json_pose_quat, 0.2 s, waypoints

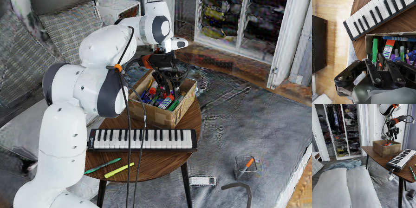R 627 -31 144, -15 -29 -95, 1 96 -29, 29. Camera -334 -449 980, 68 34 -65, 45 -89 0
{"arm": {"position": [0.627, -0.031, 0.144], "rotation": [0.075, -0.014, -0.986, 0.148], "gripper": 0.029}}

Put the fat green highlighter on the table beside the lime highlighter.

{"arm": {"position": [0.626, -0.033, 0.141], "rotation": [0.074, -0.017, -0.986, 0.147]}}
